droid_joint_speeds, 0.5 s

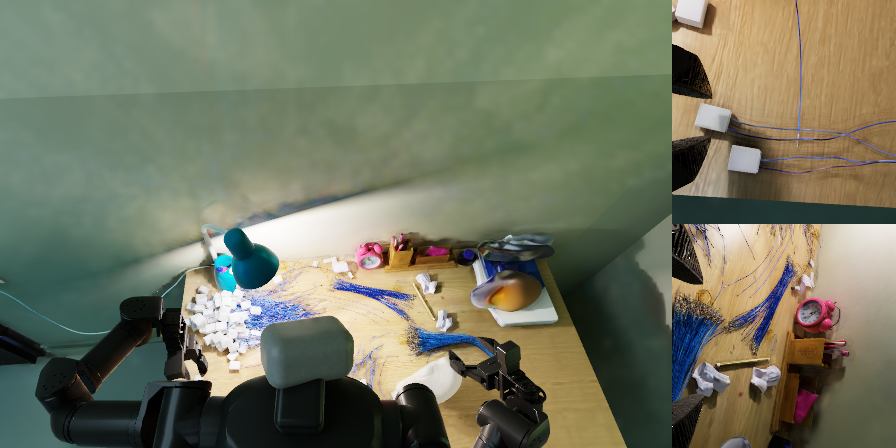R joints 32 -9 -59 -139 -2 44 78, 271 -437 221, 74 34 -58, 40 -92 -2, 92. L joints -10 73 -33 -96 -25 -60 -75, 202 370 50, -34 -7 -94, -22 97 0, 33. Camera -106 -42 1388, 56 -1 -83, 1 -100 3

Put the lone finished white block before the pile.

[0.00, 0.00, 0.00, 0.00, 0.00, 0.00, 0.00, 0.00, 0.18, 0.15, 0.08, -0.23, 0.04, 0.40, 0.15, 0.63]
